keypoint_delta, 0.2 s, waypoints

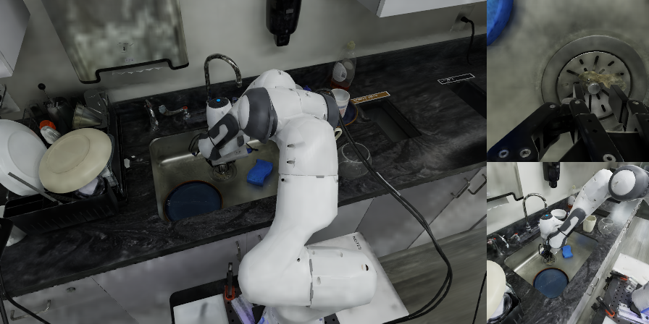R -88 997 812, 0 100 0, -96 0 -29, 32. Camera 868, 0 76 65, 100 0 0

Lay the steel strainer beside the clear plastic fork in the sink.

R498523500496500499504500502
